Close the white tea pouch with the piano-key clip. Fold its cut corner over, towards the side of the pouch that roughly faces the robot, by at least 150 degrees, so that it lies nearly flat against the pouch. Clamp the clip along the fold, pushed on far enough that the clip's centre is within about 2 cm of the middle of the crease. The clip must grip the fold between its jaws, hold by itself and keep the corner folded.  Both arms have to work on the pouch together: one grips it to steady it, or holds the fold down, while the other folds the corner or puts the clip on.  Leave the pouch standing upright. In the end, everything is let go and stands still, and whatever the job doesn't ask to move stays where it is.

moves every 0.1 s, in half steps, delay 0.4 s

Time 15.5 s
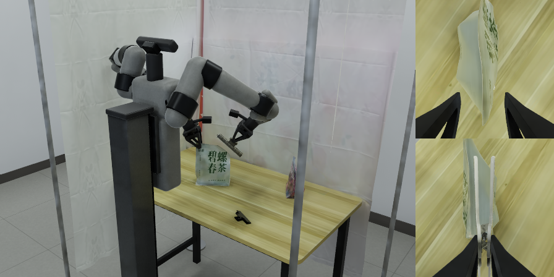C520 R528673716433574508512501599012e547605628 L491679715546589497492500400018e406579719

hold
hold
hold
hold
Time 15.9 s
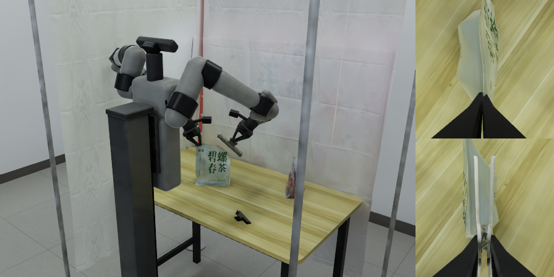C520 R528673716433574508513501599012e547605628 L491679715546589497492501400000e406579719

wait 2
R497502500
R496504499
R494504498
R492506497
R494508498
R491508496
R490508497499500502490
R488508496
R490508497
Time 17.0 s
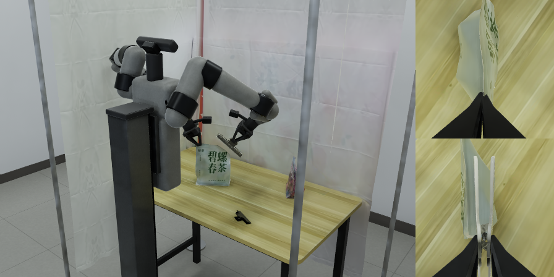C520 R528674717433574509513500599012e547605628 L491679715546589497492501400000e406579719

R487508498
R487506498
R486504495
R489504492
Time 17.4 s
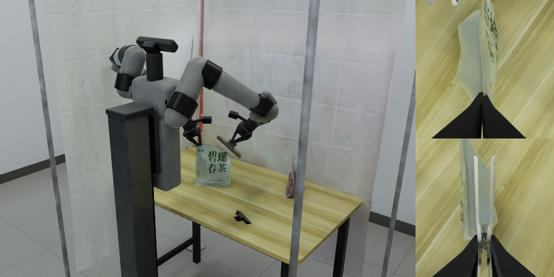C520 R526675716433573509514500599012e547606628 L491679715546589497492501400000e406579719

R491504488
R496504485
R498504483
R498502486
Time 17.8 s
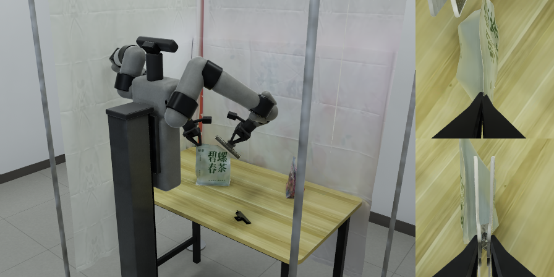C520 R524676716432573509513500599012e547606628 L491679715546589497492501400000e406579719

R497502488
R497502488
R498502486
R498500486
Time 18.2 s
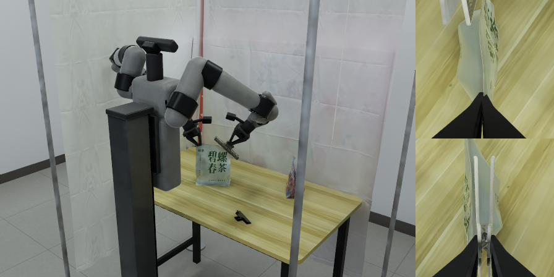C520 R524676714433574509513500599012e547606626 L491679715546589497492501400000e406579719

R497500488
R496502489
R494502488
R493502490
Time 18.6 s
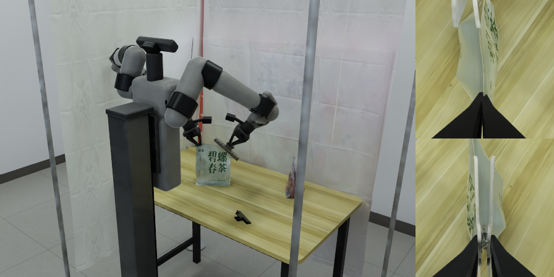C520 R524677713433574509513500599012e547605625 L491679715546589497492501400000e406579719

R492502491
R491502496
R491504496
R492504497
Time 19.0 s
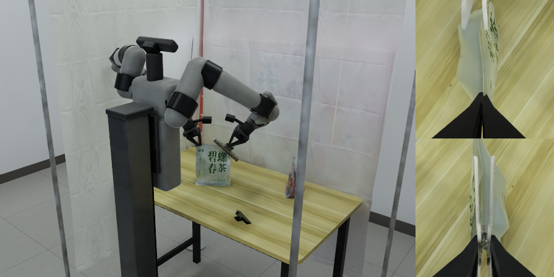C520 R523677711433574509513500599012e548605624 L491679715546589497492501400000e406579719

R488504499
R490506497
R487506498
R484506498
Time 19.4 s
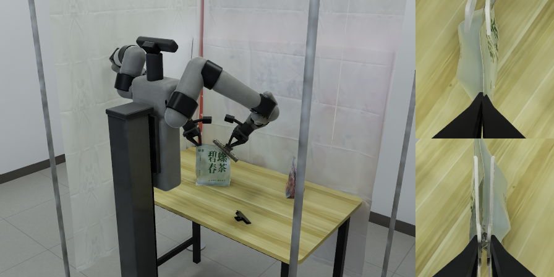C520 R522678711433574509513500599012e548605624 L491679715546589497492501400000e406579719

R484506498
R482508497
R482510497
R484510495
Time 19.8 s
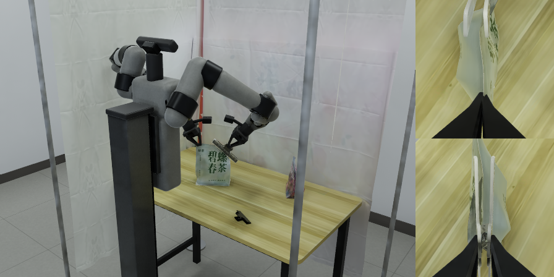C520 R522678712433574510514500599012e548605624 L491679715546589497492501400000e406579719

R481512496
R500500500500500500490
hold
hold
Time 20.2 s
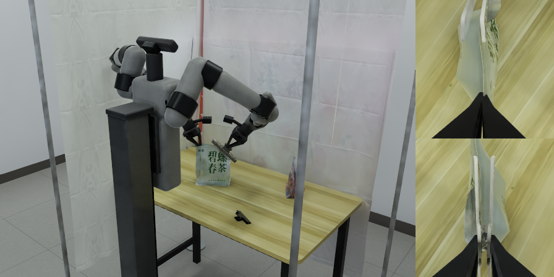C520 R521679712433574510515500599012e547606624 L491679715546589497492501400000e406579719

R497502498
R498498496
R499494494499496502490
R501494496
R500496493
R501496488496496502490
R501494486
R500496483
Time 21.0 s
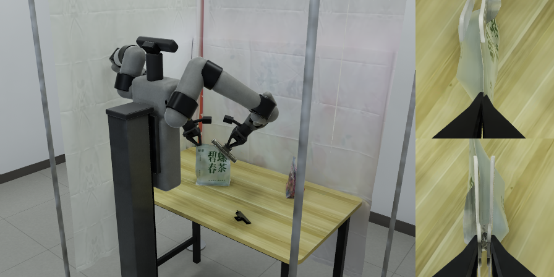C520 R521679713433574511515499599012e547606624 L491679715546589497492501400000e406579719

R500498480
R498498483
R496496489
R496496489
R496496489
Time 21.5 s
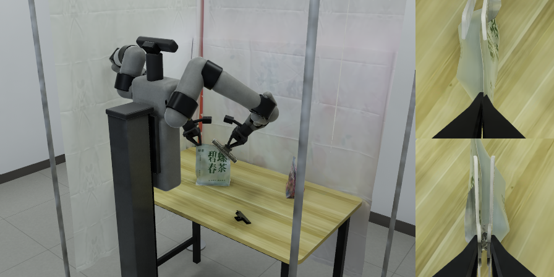C520 R522679712433574511515499599012e548606624 L491679715546589497492501400000e406579719

R497496490
R499498492
R501498496
hold
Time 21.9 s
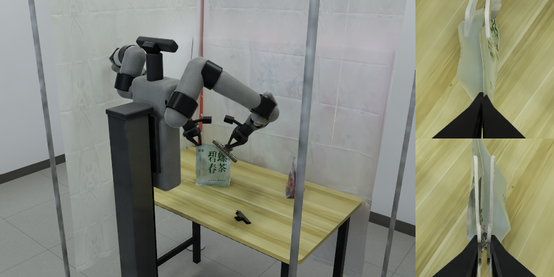C520 R522678711433573510515499599012e548605623 L491679715546589497492501400000e406579719

hold
hold
hold
R497502500
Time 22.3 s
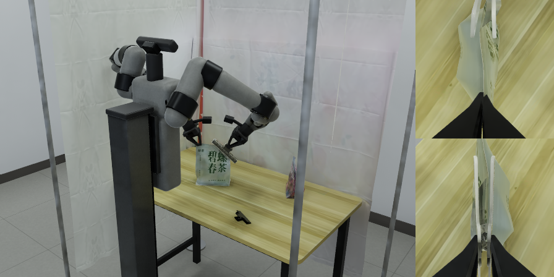C520 R522678710432573509513501599012e548605623 L491679715546589497492501400000e406579719

R494504501
R493506502
R492506504
R492506504
R491506506
R488506509
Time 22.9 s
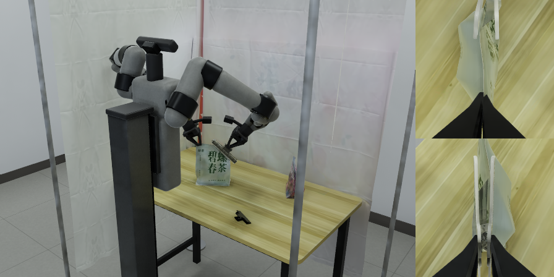C520 R521678710432573508513501599012e548605623 L491679715546589497492501400000e406579719

R490506510
R490508510
R490510510
R491512508
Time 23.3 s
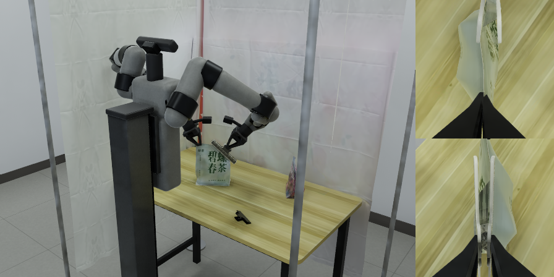C520 R520679710432573508512501599012e548605623 L491679715546589497492501400000e406579719

R494512508
R494514508
R494514508
R494514508
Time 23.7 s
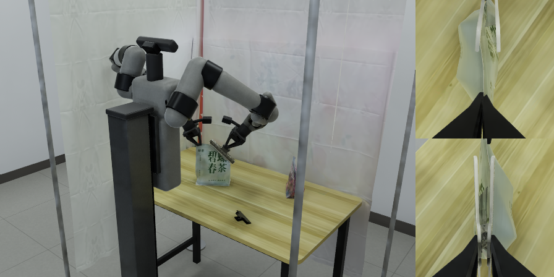C520 R519679710432573507511501599012e547606624 L491679715546589497492501400000e406579719

R494514508
R496512509
R497510508
R498508509
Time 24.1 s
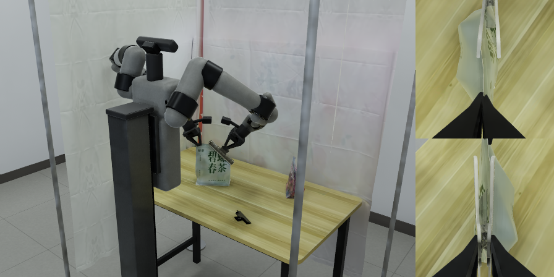C520 R518680710432573507511501599012e547606624 L491679715546589497492501400000e406579719

R498508509
R500508507
R500508507
R501504506
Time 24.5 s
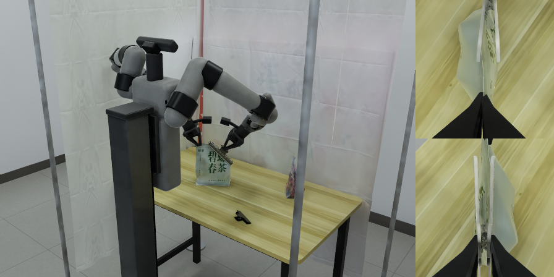C520 R517681710432573507511502599012e547607624 L491679715546589497492501400000e406579719

R501502506
R499502504
hold
hold
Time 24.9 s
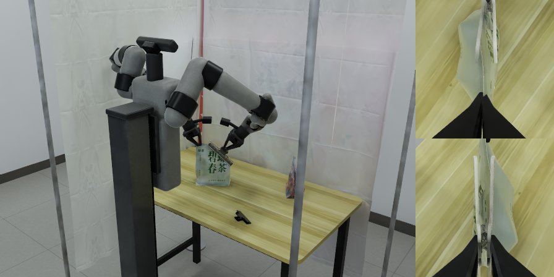C520 R517682711432573508512501599012e547607624 L491679715546589497492501400000e406579719

hold
hold
R502500501500500500514
R502500501500500500509
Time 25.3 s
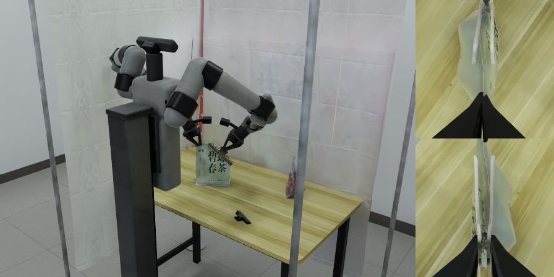C520 R517682711432573508513501599012e547607625 L491679715546589497492501400000e406579719

R499498502500500500506
hold
hold
hold
hold
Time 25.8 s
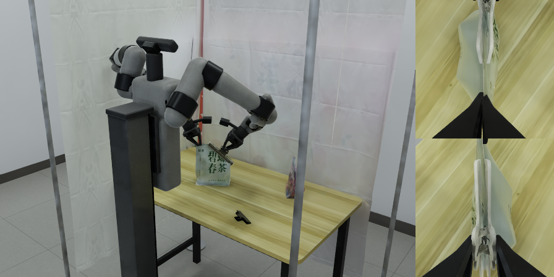C520 R516682711432573508513501599021e547607625 L491679715546589497492501400000e406579719

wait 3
R500500500500500500517 L500500500500500500540
R500500500500500500517 L500498500500500500540
R500500500500500500511 L500500500500500500530
L499500502500500500510
hold
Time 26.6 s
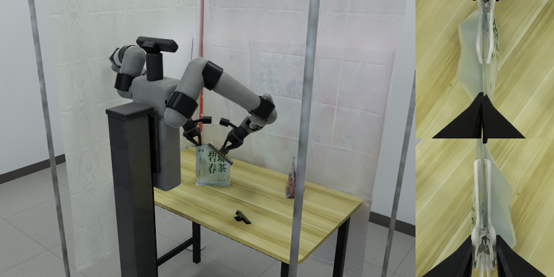C520 R516682711432573508513501599027e547607625 L491679715546589497492501400010e406579719

hold
hold
R503498500
R504496498
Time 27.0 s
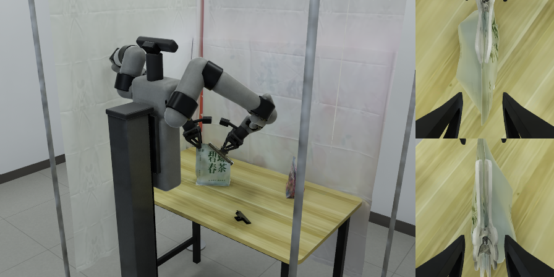C520 R517682711432573508513501599037e547606624 L491679714546589496492500400039e405578718

R521482496 L496490499
R540468493 L490478500
R560452487 L480462503
R572446481 L473450510
R560460483 L474460508
R542472484 L480472507
R515486486 L487488500
R503494490 L493496500
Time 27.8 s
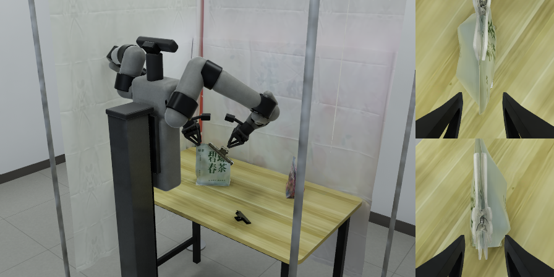C520 R527674711433573510514500599037e548604623 L489673714547588496491500400039e403576717

R500498490 L494500498
R500500490 L496500499
R498498489 L496500499
R498498489 L496500499
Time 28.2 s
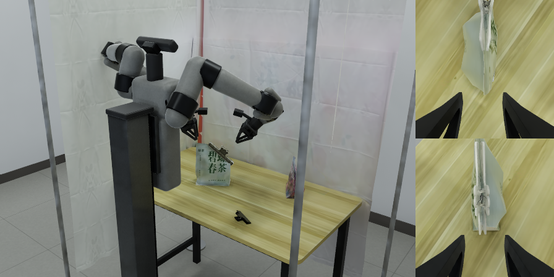C520 R532671710433574510515500599037e549602622 L487669715547588497492501400039e399572714

R499500494
hold
hold
hold
hold
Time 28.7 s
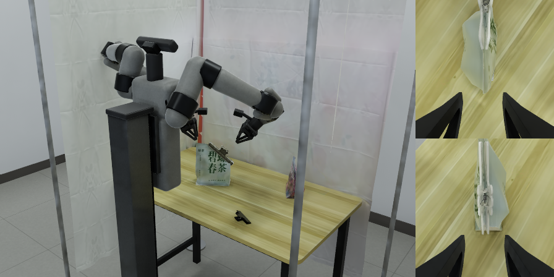C520 R532671709432573508513501599037e549602622 L486669715547588496492500400039e399572714

hold
hold
hold
hold
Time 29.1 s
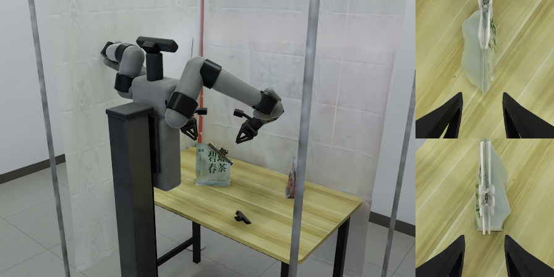C520 R532671709432573508513501599037e549602622 L486669715547588496492500400039e399572714

hold
hold
hold
hold
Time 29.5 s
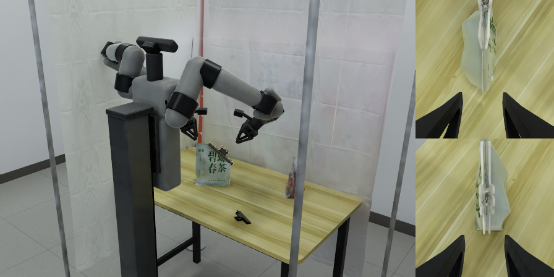C520 R532671709432573508513501599037e549602622 L486669715547588496492500400039e399572714

hold
hold
